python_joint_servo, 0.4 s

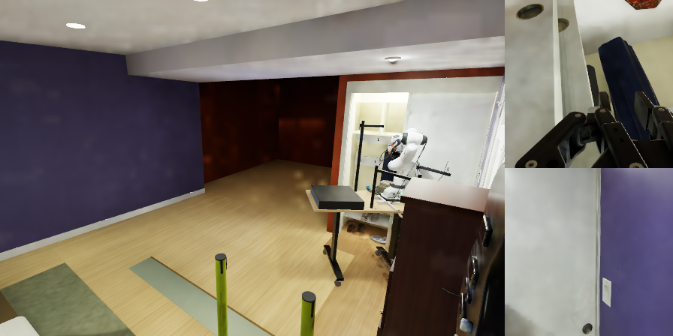R joints 83 -37 -8 -159 -28 149 54, 432 -135 364, 43 -28 -86, 70 70 12, 31. Camera -2634 1396 1067, 96 5 -26, 5 -100 0
arm.servo_j([1.442, -0.647, -0.140, -2.768, -0.491, 2.601, 0.941])
arm.gripper.move(0.031)

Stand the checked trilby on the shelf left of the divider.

arm.servo_j([1.516, -0.737, -0.397, -2.815, -0.328, 2.487, 0.671])
arm.gripper.move(0.030)
